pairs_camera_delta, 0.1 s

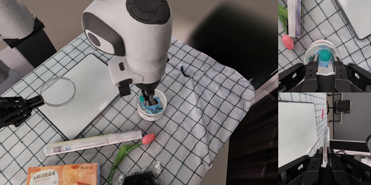R -296 28 533, 76 -41 50, 21 -57 -79, 9. L 22 10 580, 2 44 90, -27 -86 43, 27. Camera 621, 0 -44 -90

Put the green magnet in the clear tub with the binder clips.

R: position x=+0 y=+0 z=+0 rotation rx=+0.1 ry=+0.1 rz=+0.0 grip=-9 | L: position x=+10 y=+1 z=-8 rotation rx=-0.2 ry=-5.0 rz=-6.9 grip=-10
